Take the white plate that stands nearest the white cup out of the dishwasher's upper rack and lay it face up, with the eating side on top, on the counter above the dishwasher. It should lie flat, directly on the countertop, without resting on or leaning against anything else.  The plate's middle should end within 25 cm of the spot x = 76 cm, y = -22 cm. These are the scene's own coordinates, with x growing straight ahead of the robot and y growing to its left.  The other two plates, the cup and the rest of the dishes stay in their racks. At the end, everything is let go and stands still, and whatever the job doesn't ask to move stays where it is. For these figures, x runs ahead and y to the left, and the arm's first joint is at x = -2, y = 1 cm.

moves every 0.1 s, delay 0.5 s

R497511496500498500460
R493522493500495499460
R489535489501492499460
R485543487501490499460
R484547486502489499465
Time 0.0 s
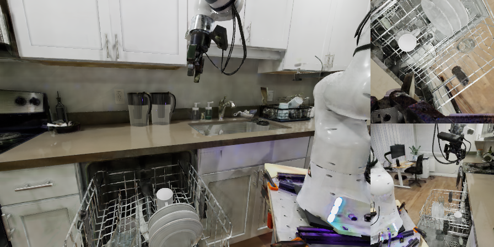C513 R508496410484597484469479407084e616423351

R487537489501491500475
R488536490501490500484
R488536489501490501494
R486541488501489501500
R488534489501491501500
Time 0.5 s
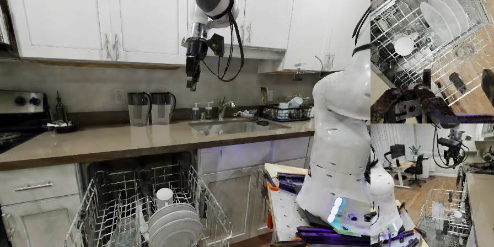C513 R505505407488598483475480405047e613422352

R488536489501491501500
R487537488501490501500
R487542487500489501500
R489534489500491501500
R489536490500491501500
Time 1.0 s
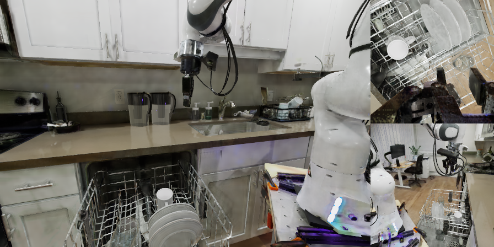C513 R501520402492598483485482403026e607422354

R488538490501490501500
R488542488501489501500
R490535490500491500500
R490537490500491500500
R489539491500490501500
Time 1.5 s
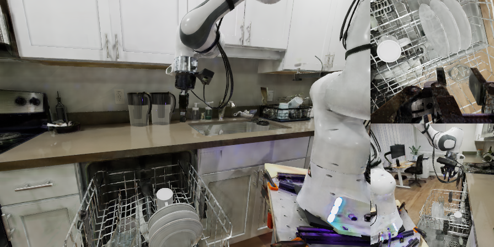C513 R498534398495598483495483402026e599422356

R488543490501489501500
R490535491501491501500
R491538490501491500500
R490539490500491500500
R490543490500490501500
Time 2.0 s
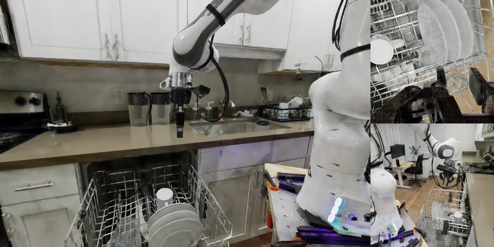C513 R495547394499599484506484401026e589423358

R491535493500492501500
R491538493500493501500
R490539493500493501500
R489543492501493501500
R489535494501494501500
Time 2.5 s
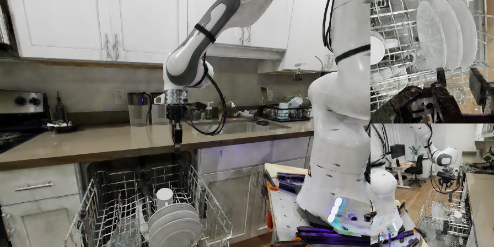C513 R492562390502599485516485403026e578426360

R489537494500495501500
R489536495500496501500
R490535497500497501500
R491532498500497501500
R491527498500498502500
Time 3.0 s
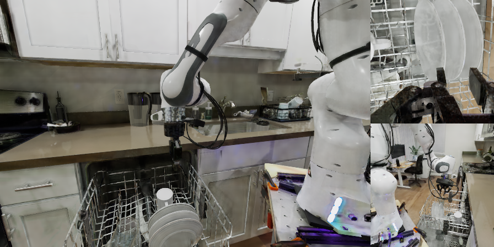C513 R491577387505599486524485404026e567431361

R492522499
R492517500
R493513500
R493511501
R494510501
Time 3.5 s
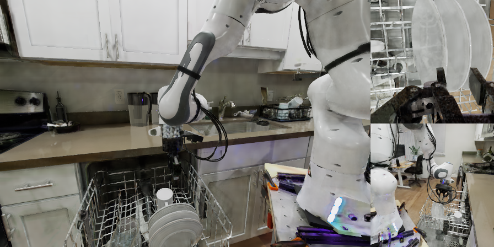C513 R490589384506599486527485405026e557436362

R494510501
R494510502
R494507502
R494505503
R494502503
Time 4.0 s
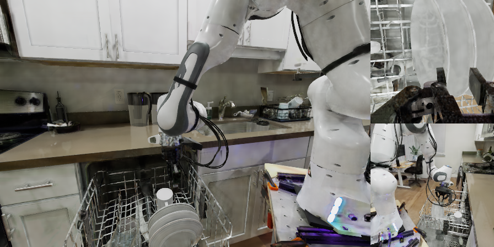C513 R490596383506599487528485405026e553440362

R494501503
R495500503
R495500503
R496500503
R497500502
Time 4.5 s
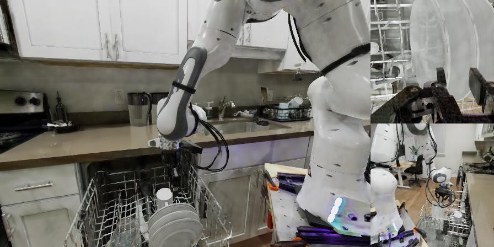C513 R490598382506599487528485405026e551442363

hold
hold
hold
hold
hold
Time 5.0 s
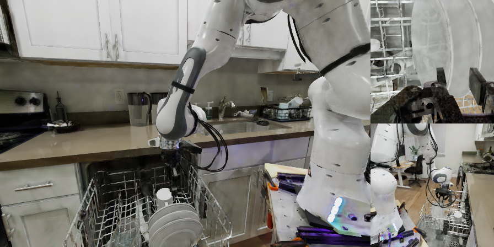C513 R489598383505599486528485405026e551442363

hold
R501510499
R502520497
R503528496
R503530496
R501527497
R499522498
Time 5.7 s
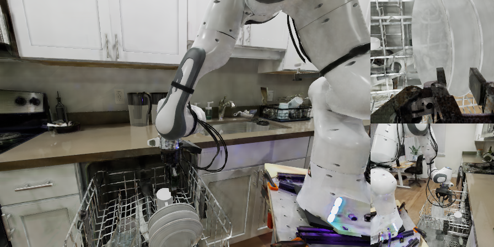C513 R488599383504599486529485405026e550442364

R498517499
R498513499
R499510500
R499510500
R499509499
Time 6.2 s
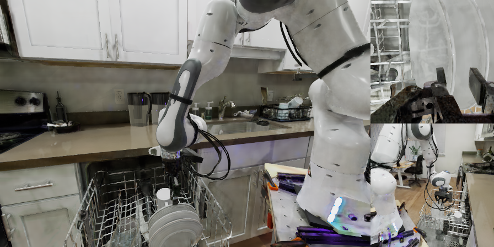C513 R490607381504599486529486405026e546447365

R499509499
R499507499
R499504500
hold
hold
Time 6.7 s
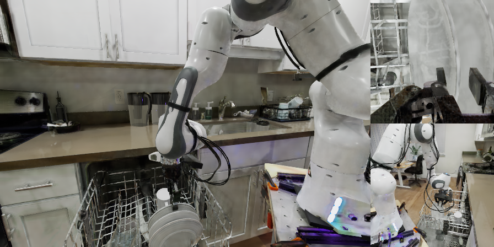C513 R489612381504599486528486405026e543451366

hold
hold
R501500500500500500474
R501500500500500500474
R501500500500500500477
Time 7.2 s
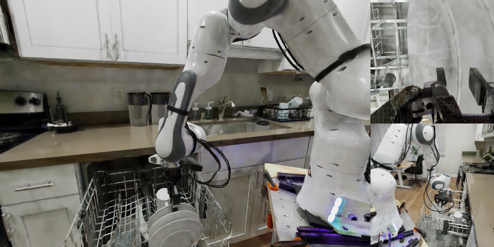C513 R489614381504599486529486405026e541452366

R501500500500500500487
R501499500500500500494
R501499502500500500494
R501492501500500500494
R502485500
R502470499
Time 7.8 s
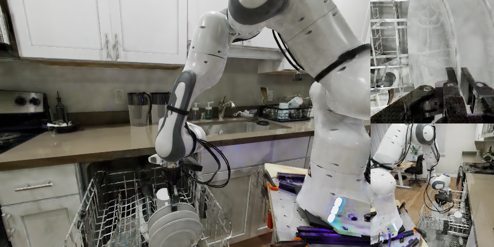C513 R489614380504599486529485405007e542452367

R503456497
R503439495
R505428494
R508421492
R510420490
R512426490
R514434490501502498494
R515453491501502497494
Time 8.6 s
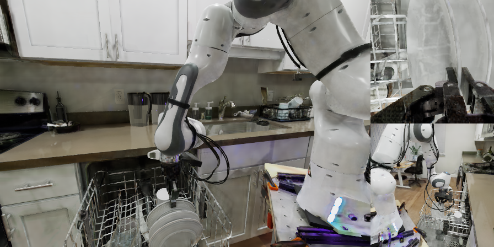C513 R488608380504599485530484406007e545448365

R515470492501502497494
R514483493501501497494
R512490494501501497494
R510492495501501497494
R508491495502501497494
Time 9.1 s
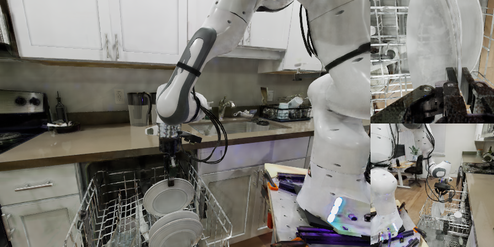C513 R487585379502599485530485406006e559435361

R506490495
R504491496
R503493498
R502497500
R501500502
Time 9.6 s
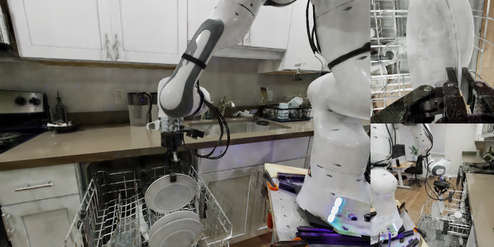C513 R489582378503599485530485406006e564432359

R500502502
R499503501
R498503500
R498502500
R498502500
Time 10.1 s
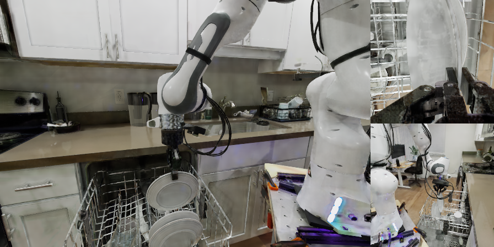C513 R491579376504599486529486405006e566431358

R498502500
R498502500
R498502500
R498502500
R498502500
R497502500
R497501500
R497500501
R497500501
R498500501
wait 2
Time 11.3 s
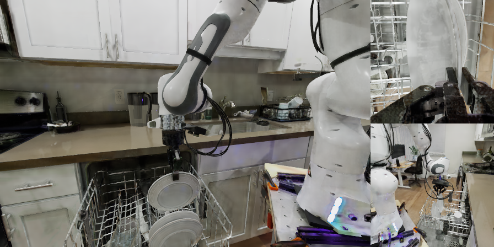C513 R491579377505599486529485405006e566431358

hold
hold
R499492501504500502494
R499484502509500503494
R499472503516500505494
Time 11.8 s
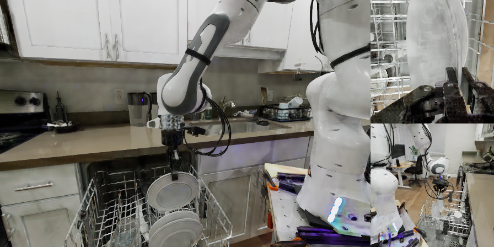C513 R491579377505599486529485405006e566431358

R501460501521501507494
R504453501523501509494
R506449501523501510494
R507450505523501511494
R506452509523501510494
R505456515523501509494
R504458520524501508494
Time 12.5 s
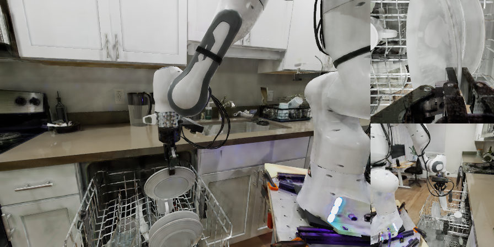C513 R487574380502600504530503405006e570429356

R501462525525501508494
R499465527525501508494
R495470531525501507494
R492473535526501507494
R489477539526501508494
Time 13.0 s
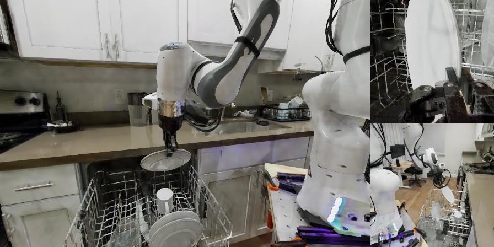C513 R485558384490593536529537412006e583424354

R486482541527501508494
R483489543526501507494
R481494546526501507494
R484498535520501505494
R483501536515501503494
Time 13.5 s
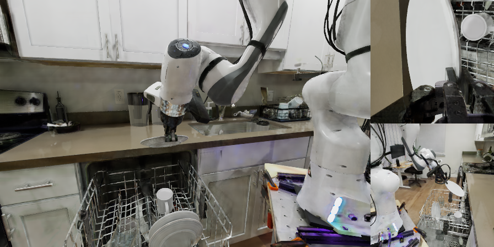C513 R483547395481575563523566428006e586424354

R483503539513501502494
R481502547513501502494
R486501539510501502494
R487505540507501501494
R486508540505501500494
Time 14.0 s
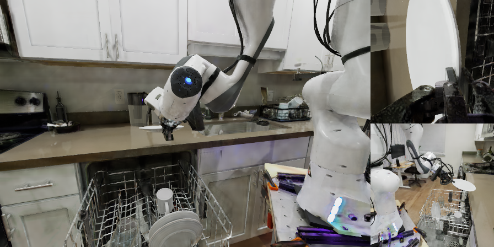C513 R478544409475552582516585450006e578426354

R484510545503501500494
R487509536
R486513537
R486516537
R484519541
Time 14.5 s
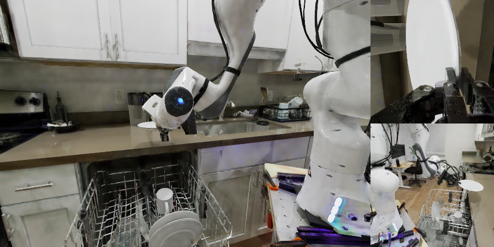C513 R473546422474543587513590459006e568430356

R487516533
R487520534
R487522531
R487522530
R488521528
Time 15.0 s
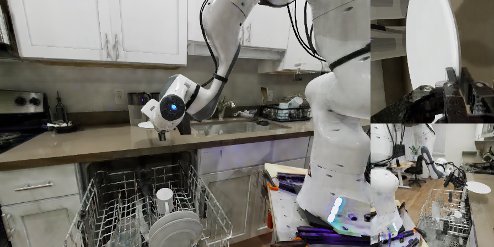C513 R469550436475541587512591460006e560434360

R491516522
R492514517
R494512513
R495511511
R496509510
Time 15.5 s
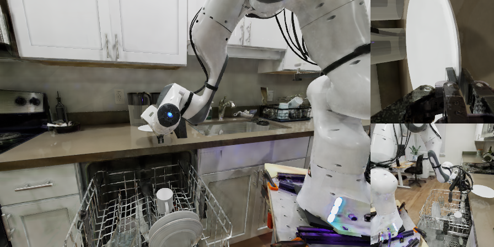C513 R465557447475542587512591460006e552441364

R497508510
R497508510
R498508509
R498507509
R499504507
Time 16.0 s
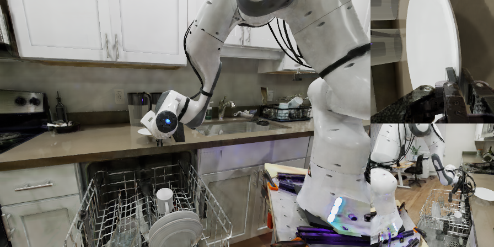C513 R463563451475541588512591460006e547446366

R499502506
R499499505
R499498505
R500498504
R501498504
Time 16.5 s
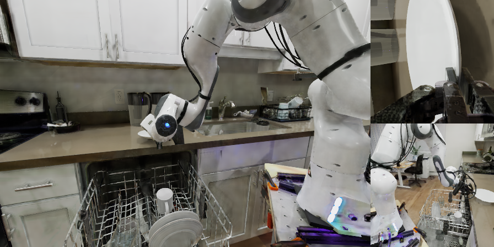C513 R462566453475541588512591460006e545448367

R501499504
R501499503
hold
hold
hold
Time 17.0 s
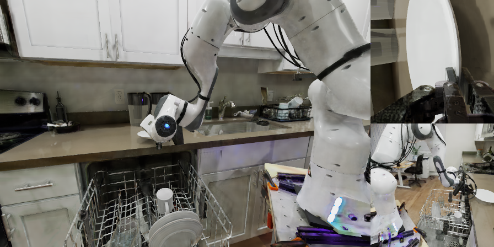C513 R462567454475541588512591461006e545449368

hold
R499503499
R499506499
R499508499
R499509499
R499510499
R499509499
R499509499
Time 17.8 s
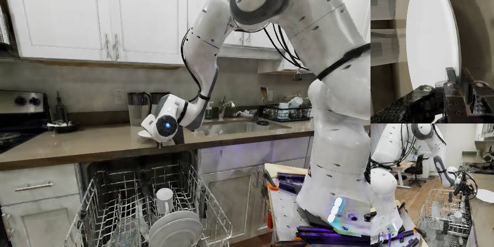C513 R462567455475541588513591461006e545449368

R498509499
R498509499
R499510499
R500512498
R501513498
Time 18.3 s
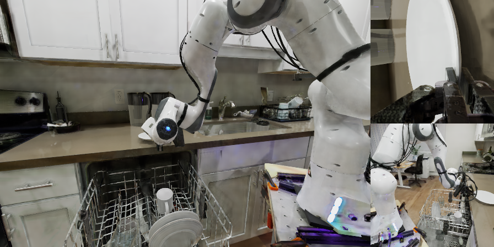C513 R463570455475542587514591461006e543451368

R502515498
R502518497
R500500500500500500494
hold
hold
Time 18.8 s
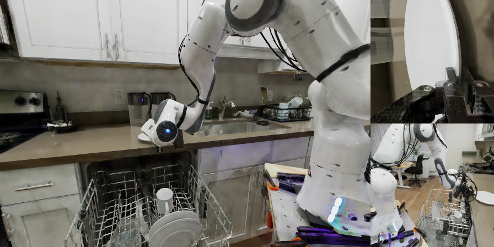C513 R462572455474541587513591461006e542452369

hold
R501498499500500500514
R501496498500500500514
R503495493500500500514
R506497488499500499505
R510500476
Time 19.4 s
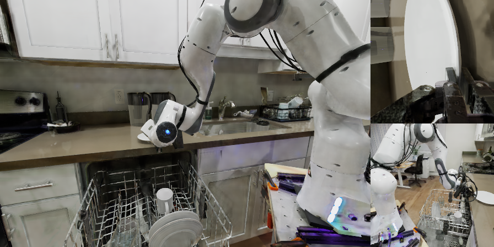C513 R461572456474541588513591462006e542452369

R514499466
R519495455
R523493451
R526491454
R525493465500504500500
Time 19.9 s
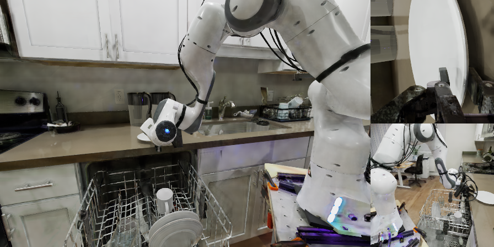C513 R460570456473540588512592462020e542452368

R528486464500504500500
R530479460500504500500
R527481466499504499500
R524486475499503499500
R522492486500503498500
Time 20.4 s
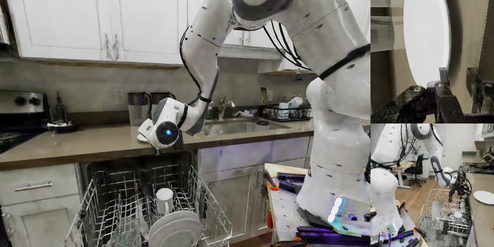C513 R461569443471540587514591462020e545448364

R521498494500503497500
R519501496500503497500
R517502496500503497500
R514500496500502497500
R508499496
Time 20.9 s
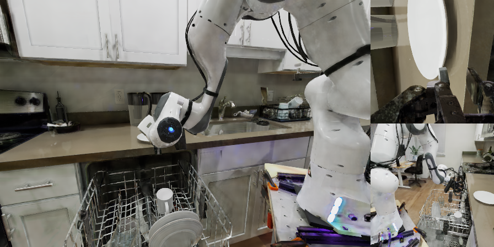C513 R463563433470540587512592462020e549442360

R504498497
R501498498
hold
hold
hold
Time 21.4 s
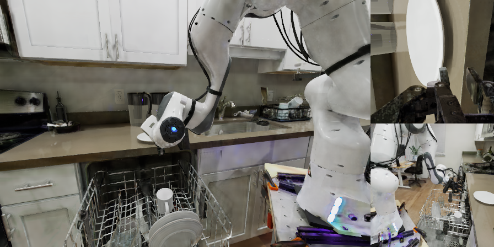C513 R468564432473541587513591461020e551441359

hold
hold
hold
hold
hold
